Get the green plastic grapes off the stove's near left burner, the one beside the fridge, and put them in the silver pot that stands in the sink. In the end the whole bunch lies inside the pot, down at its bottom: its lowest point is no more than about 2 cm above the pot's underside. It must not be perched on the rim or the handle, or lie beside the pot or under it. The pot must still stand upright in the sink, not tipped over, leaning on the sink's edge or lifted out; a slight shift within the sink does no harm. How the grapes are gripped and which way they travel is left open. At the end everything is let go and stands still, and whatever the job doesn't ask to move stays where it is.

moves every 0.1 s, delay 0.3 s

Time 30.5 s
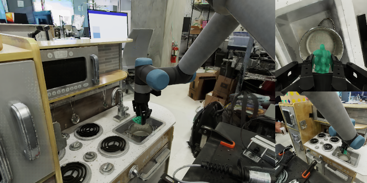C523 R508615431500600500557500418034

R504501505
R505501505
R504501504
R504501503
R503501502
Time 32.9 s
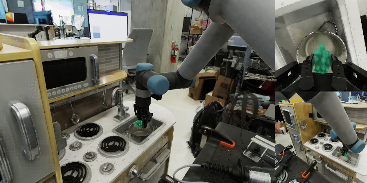C523 R509622432501600500557499418033

R500520501
R500520501
R500520501
R500518501
R500517501
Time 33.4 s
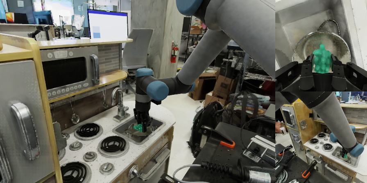C523 R509628432501600500557499418033

R499514501
R499512501
R499509501
R499507500
R499504500501500501517
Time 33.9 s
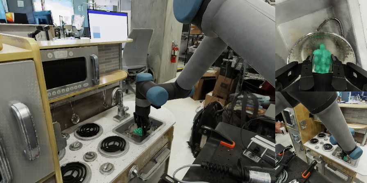C523 R509633432501600500557499418033

R500503500501500501517
R499501500501500501517
R500501500500500500517
R500501499500500500516
hold
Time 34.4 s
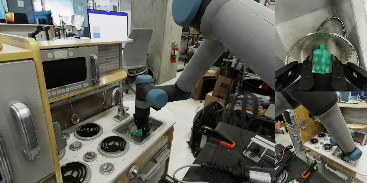C523 R509635433500600501557500418041

hold
hold
hold
hold
hold
